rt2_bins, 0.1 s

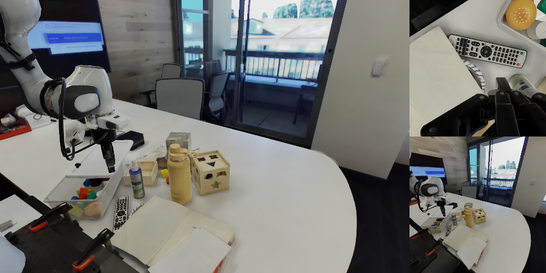R 375 63 229, -2 2 -100, 50 86 1, 0. Camera 4 -539 653, 77 46 -43, 51 -86 -1

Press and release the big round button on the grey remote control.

0 128 128 119 129 129 127 255
